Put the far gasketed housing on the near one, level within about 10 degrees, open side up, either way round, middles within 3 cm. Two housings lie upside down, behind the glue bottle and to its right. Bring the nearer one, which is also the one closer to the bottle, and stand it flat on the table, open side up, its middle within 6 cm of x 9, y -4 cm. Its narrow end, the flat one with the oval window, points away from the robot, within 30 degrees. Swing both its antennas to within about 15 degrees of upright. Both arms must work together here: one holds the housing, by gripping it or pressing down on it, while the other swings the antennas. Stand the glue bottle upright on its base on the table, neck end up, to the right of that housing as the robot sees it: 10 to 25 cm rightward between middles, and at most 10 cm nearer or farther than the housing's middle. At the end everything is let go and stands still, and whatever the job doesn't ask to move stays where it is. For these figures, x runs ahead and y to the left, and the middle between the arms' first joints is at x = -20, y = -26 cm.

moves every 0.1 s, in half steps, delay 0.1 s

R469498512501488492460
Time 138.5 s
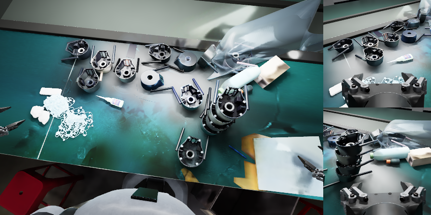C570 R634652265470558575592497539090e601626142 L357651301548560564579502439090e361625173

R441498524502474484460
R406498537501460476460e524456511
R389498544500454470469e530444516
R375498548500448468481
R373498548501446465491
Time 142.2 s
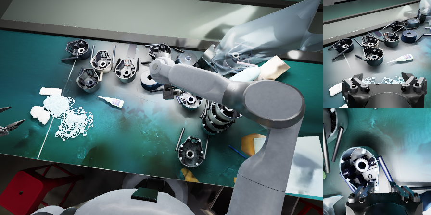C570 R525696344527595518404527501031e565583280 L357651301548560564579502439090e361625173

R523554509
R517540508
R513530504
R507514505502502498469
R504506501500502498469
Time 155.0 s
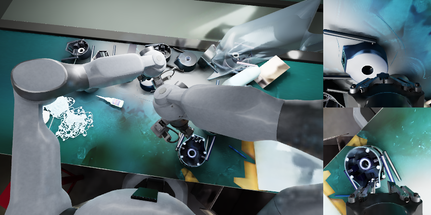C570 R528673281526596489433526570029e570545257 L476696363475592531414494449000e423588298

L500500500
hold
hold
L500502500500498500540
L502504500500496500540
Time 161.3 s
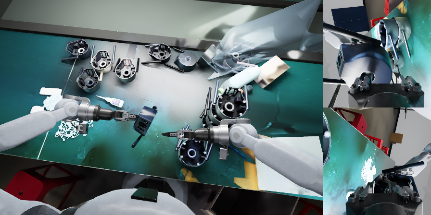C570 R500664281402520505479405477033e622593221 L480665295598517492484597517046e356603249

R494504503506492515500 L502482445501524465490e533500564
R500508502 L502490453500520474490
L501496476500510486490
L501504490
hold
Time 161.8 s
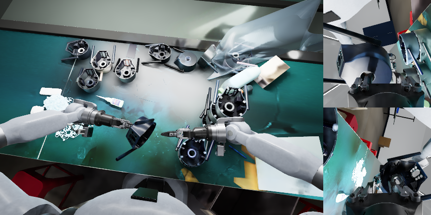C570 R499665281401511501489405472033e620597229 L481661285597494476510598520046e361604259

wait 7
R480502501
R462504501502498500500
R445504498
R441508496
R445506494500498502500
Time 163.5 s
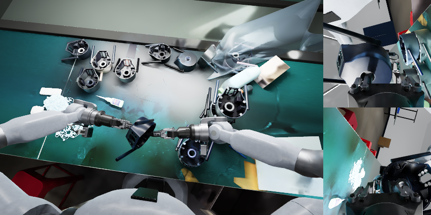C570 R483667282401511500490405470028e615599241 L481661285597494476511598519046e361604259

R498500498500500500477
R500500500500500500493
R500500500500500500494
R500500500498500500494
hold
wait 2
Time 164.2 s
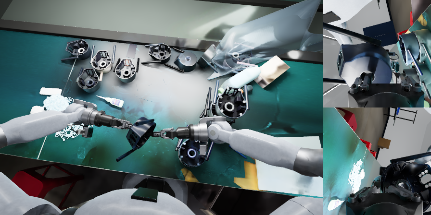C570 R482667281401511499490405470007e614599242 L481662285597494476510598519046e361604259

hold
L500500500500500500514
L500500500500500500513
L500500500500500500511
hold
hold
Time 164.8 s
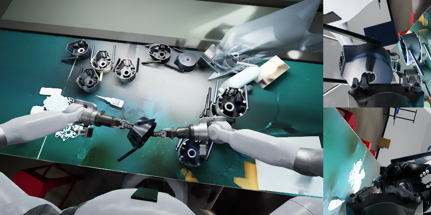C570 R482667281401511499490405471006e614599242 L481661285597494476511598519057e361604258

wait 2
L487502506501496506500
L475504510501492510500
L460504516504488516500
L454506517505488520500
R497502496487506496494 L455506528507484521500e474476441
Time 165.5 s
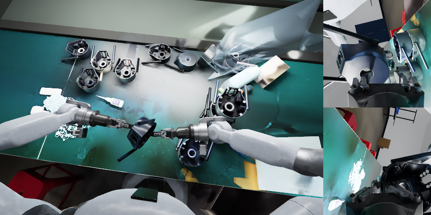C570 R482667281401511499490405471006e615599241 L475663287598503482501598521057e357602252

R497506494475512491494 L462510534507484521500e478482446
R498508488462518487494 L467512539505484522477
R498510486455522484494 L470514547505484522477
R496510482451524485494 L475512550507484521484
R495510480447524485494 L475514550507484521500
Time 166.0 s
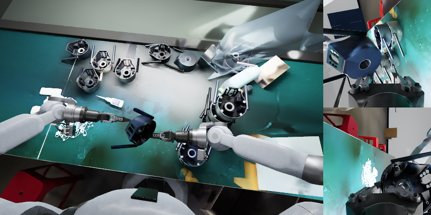C570 R482670280403523509477403503006e617596237 L466667297597525497477594524036e352599239

R495512480447524483494 L474514548507484519500
R496510482449524483494 L474514548507484519500
R495510480449524483494 L472516548505484522500
R493512481449522483494 L473514550505484522500
R481518482451524483494 L475514550507484521500
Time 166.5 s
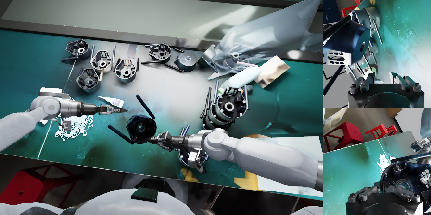C570 R481674276411544515471422555006e616590237 L459672310589543512455586524035e350599234

R470524486453528482494e476494546 L474514548507486521500
R443534486456532486494e456516577 L476514546507486521500
R422544489458538486494 L476516548505484522500
R403556485460540485494 L488524530495486523500
R391560487464540487494 L496532517489490524500
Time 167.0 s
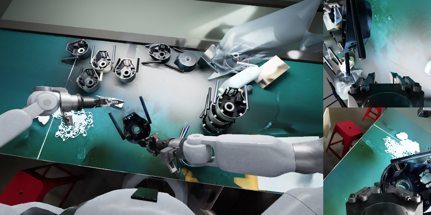C570 R469684275426564520486456589006e604592254 L453678322576560526435574519035e351598235

R387564489464540487494 L511542494478494527500
R389562497464540487494 L519554479466494531500e532456582
R407556501470534490494e372568568 L527556464460496530500e546444601
R426552504479528491494e386536550 L521562465460496530500
R459548508489518491494 L516554471465496525500
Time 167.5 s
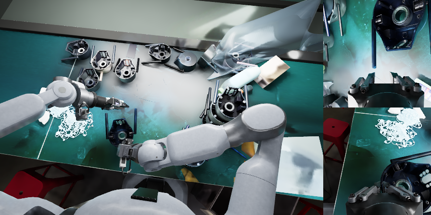C570 R444700273441578521516486598006e575612278 L457690318556582510418557496035e358590252

R477540505494508497494 L513546476473498522500
R493528505e468476515 L504528487486498512500
R499520504e468454517 L500510498495500505500
R505510507 L494504501
R505506505
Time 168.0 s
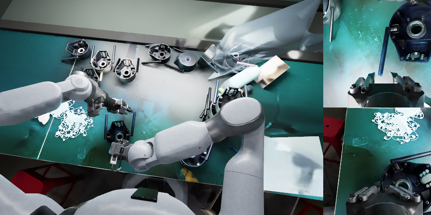C570 R439707273444580521521490597006e563611282 L459697314546589497412545486035e367585265

R502502502
R502502502
R503502504
R503502504
R502502502
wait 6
L512516498502500498500
L524534497502502498500
L531546494
L534548495502502498500
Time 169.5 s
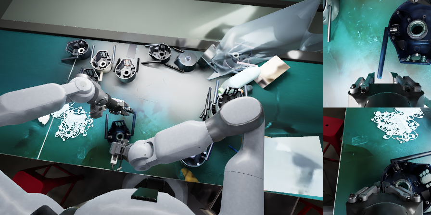C570 R439707273444581521521490597006e562610282 L462701313546589497412546487035e369587268

L526540496
L518532496
L512516502502502500475
L508506501502502500475
L505500503500500500482
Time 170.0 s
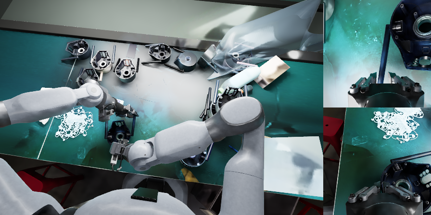C570 R439707273444581521521490597006e562610282 L466709312547588497412547488021e372590273

L502500502500500500495
L502482500505508495495
L502466500511518490495
L503446494514528484506
L504438487519534479500
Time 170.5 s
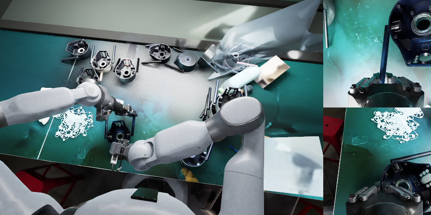C570 R439707273444581521521490597006e562610282 L466705312551586497414551499014e370589270

L505438481523540479500
L507440477528544480500e475488463
L509446475531544479500e479484467
L508450471531544479500
L508458471534542481500
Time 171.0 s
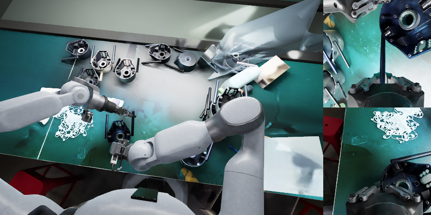C570 R439707274445581521522490597006e562610282 L467692307564577495432559544012e363588261

L508464471536542483500
L510468468538542483500e486494472
L511470466538542483500e488492475
L509474464538542483514
L507476465538540483500
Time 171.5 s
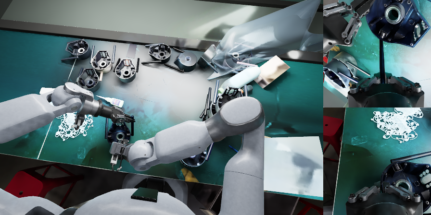C570 R439707274445581521522490597006e562610282 L468686300572569493466544583013e358589252

L507482463538540483496
L509484460540540482488
L509486460540536484491
L509488460538534485500
L507490465532530485500
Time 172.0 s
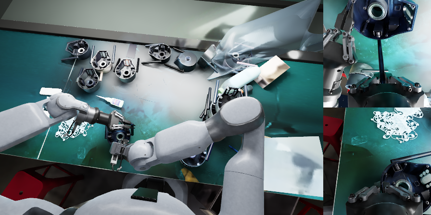C570 R439707274445581521522490597006e562610282 L469682292578562491503512599012e354592245

L506492469527524488500
L503494481513512492519
L501494492501504496519
L486486500487488494514
L475478506474476489500
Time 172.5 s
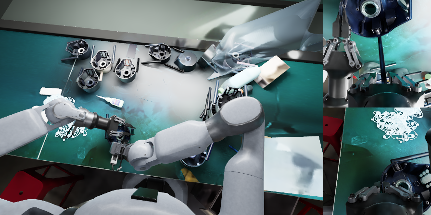C570 R439707274445581521522490597006e562610282 L469681288581557489515498599029e352595240

L453482513464464485500
L438486519455458484500
L417510526451452481500
L405524531451452481500
L397550532448450487500
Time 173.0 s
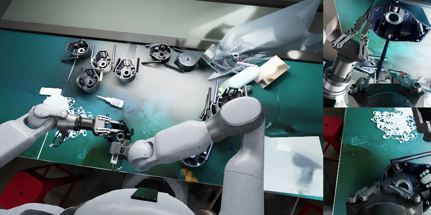C570 R439707274445581521522490597006e562610282 L455678291591542500484535592031e348602223

L402556538449448493500
L416554536448448503500
L428548536449448511500
L444532536452450515500
L454528535452452519500
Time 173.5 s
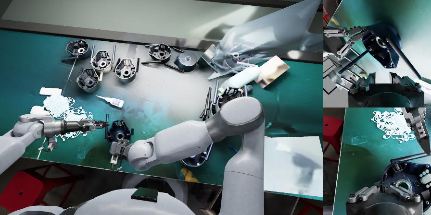C570 R439707274445581521522490597006e562610282 L433692299584549522447570548031e348606212

L460524532454456518500
L462522532456458518500e498484512
L468520529464464515500e498476527
L476518519470472514500
L489510510483486508500
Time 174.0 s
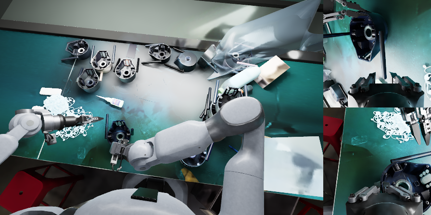C570 R439707274445581521522490597006e562610282 L422699306564571528427568494031e348606210

L503498504
L504496499
hold
L502498502
hold
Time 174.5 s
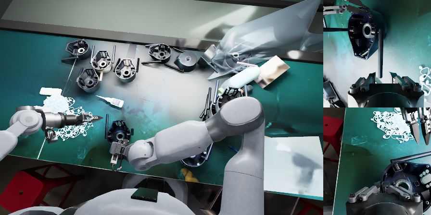C570 R439707274445581521522490597006e562610282 L422700307561574527426566488031e348605213

hold
L513514506
L526528513
L536540511498504500500
L536544513
L528538510
L519532503
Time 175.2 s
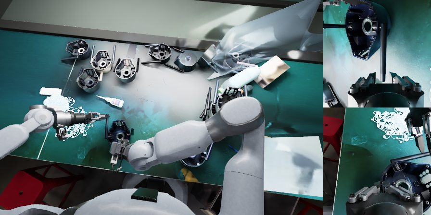C570 R439707274445581521522490597006e562610282 L429707311562574526426566489031e349601225

L510518501500500500478
L506510499500502500478
L502504500500502500484
hold
L500484500508510501500
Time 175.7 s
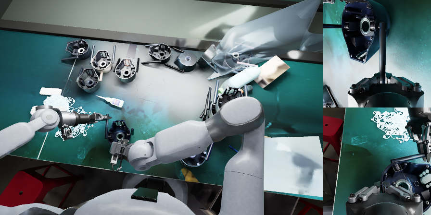C570 R439707274445581521522490597006e562610282 L431710311562574526426566489012e349600230

L500468498514520500500
L501450492520528499500
L500442488524534501500
L501440480529538502500
L503440475533540502500
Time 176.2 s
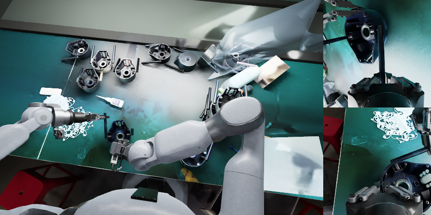C570 R439707274445581521522490597006e562610282 L431700309567571522426565519012e348602223

L506444469535542501509
L505448465536542501500
L507456463538540501500
L507460463538540501500
L507468461540540500500e501498465
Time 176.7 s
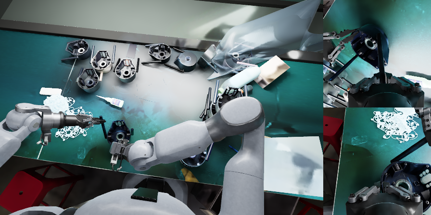C570 R439707274445581521522490597006e562610282 L431689301573566518441549564012e348606210

L507474461540540500500e502494467
L506482459538540501500
L506484459540540500500
L504488459538536501514
L505492461538534501500
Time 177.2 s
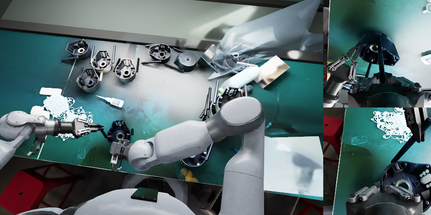C570 R439707274445581521522490597006e562610282 L432683291578561513470518594014e349606202

L505494467533530502496
L504496471524524501488
L504498485514512500490
L501500496
hold
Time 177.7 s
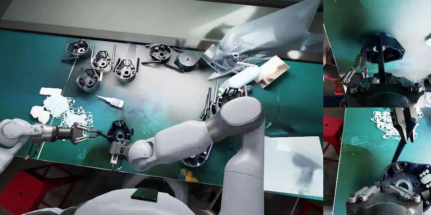C570 R439707274445581521522490597006e562610282 L433682286580559511489496599012e350608196

hold
hold
L498498498500502500540
L496496499500500500540
R500500500500500500524e487480506 L484490500498506502537
R500500500500500500524e485476506 L476484499497510505517
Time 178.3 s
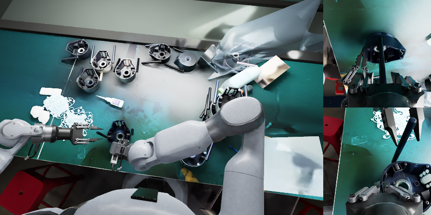C570 R439708274445581521522490597008e562610282 L432682285580559509491497600047e349607197

R496498501500500500520 L465476511497516508507
R492492503500500502506 L458474514497520508500
R500484500 L453486541497520508500
R510478497 L452502559497520510500
R521464491 L457520583497522510500
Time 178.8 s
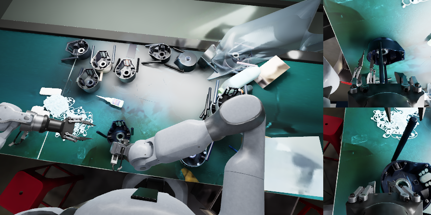C570 R440707273445581521521490597029e562607283 L423678288577564494508501600059e349605209

R527456490 L463534600495520511500
R533444487498500502500 L473546609496518513500
R539436487 L479548612500516512500
R544430484 L495550612502512514500
R544428482e546420471 L506548612504508516500
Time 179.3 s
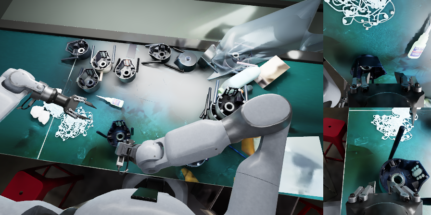C570 R449695271445581520522491597029e572598279 L417686313568570480525503597059e355598246

R542430482e542412468 L517544609508506513500
R542434484500500502500 L519542606510504511500
R536444485 L516536589507504509500
R531452488e527430464 L514530575505504509500
R515472494e507444479 L506516544503502506500
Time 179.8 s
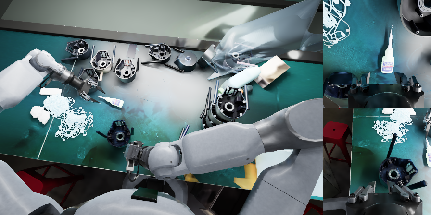C570 R459680267444581519522492597029e584583271 L422697338559578481531500595059e369598270

R506492501 L502504516
L496500503
hold
hold
L510518499
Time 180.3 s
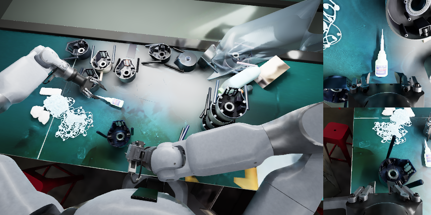C570 R461677267444580520522491597029e585577269 L422698341558579481532500595059e373600274

L522536495
L533552489500504500500
L538558485
L536554485
L532548485
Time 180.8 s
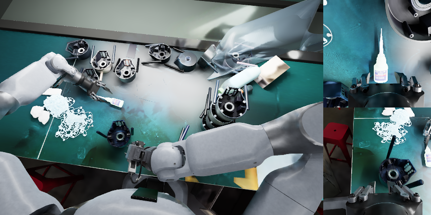C570 R461677267444580520522491597029e584577269 L428708340558579481532499595059e375603276

L525534490e518504516
L519526491e516498514
L510512497500502500468
L506502499500502500468
L502500502500500500478
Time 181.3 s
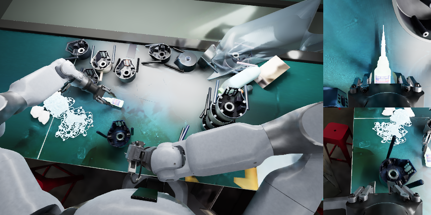C570 R461677267444580520522492597029e584577269 L432715338558579480533499594044e378604279

L502500500500500500491
L502500500500500500491
L502500500500500500491
L504488501
L506476501
L510462503
L512454502
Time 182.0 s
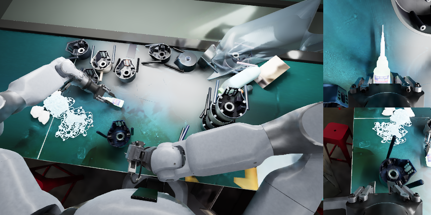C570 R461677267444580520522492597029e584577269 L433712338558579480533500594037e377603278

L517454504
L517456504
L510474501
L504488501
hold
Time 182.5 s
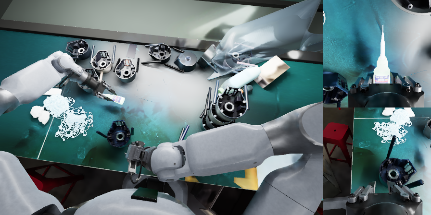C570 R461677267444580520522492597029e584577269 L436703338558579480533499594037e376598277

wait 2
L518496500492484499490
L538494501486470498490
L561492500479458497490
L570490498475448495490
L578488495471444494490
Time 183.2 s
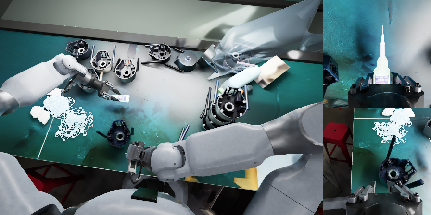C570 R461677267444580520522492597029e584577269 L445702339563576487507511599037e375598276

L580488495471444494490
L584490494471444496490
L583490490469442496490
L585490488469442494490
L585490488471444494490e498502498
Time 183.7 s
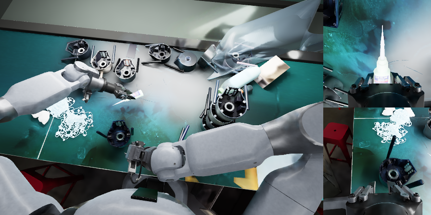C570 R461677267444580520522492597029e584577269 L465700339569572505456537581037e372599273

L583490484469446496490e507498507
L580492483467448498490
L573490472462454501490
L563494457456460504490
L545496445451468511490
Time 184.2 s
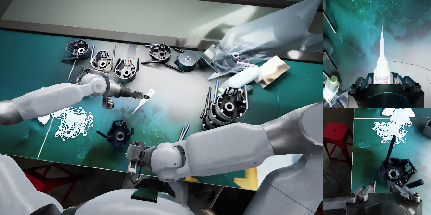C570 R461677267444580520522492597029e584577269 L483698335564575515425557534037e374600275

L533496435445474514490
L525494434443478514490
L517498433441478514490e550468538
L513502436441478514490e551474535
L509504436442478516490
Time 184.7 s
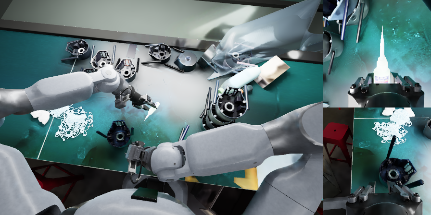C570 R461677267444580520522492597029e584577269 L491697317554583486416552483037e384595283

L511504436440478516490
L513504436440478516490
L512508438442478516490
L510512438442478516490e527544517
L509518448453482513490e518550512
